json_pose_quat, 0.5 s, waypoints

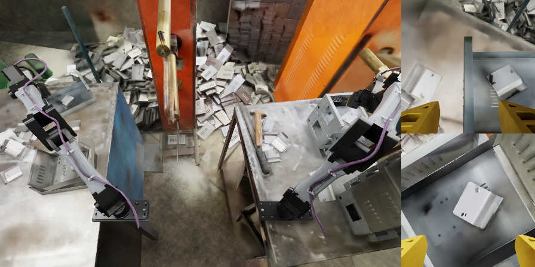R 330 -596 232, 40 -16 -90, -41 -91 -2, 71. L 489 754 106, 55 41 -73, 60 -80 1, 45. Camera -199 22 899, 52 -1 -85, 0 -100 1
{"right": {"position": [0.330, -0.596, 0.232], "rotation": [0.038, 0.953, -0.207, 0.218], "gripper": 0.071}, "left": {"position": [0.489, 0.754, 0.106], "rotation": [0.114, -0.881, -0.296, -0.351], "gripper": 0.045}}

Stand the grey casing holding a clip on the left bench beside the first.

{"right": {"position": [0.308, -0.504, 0.261], "rotation": [-0.016, 0.943, 0.029, 0.331], "gripper": 0.072}, "left": {"gripper": 0.046}}
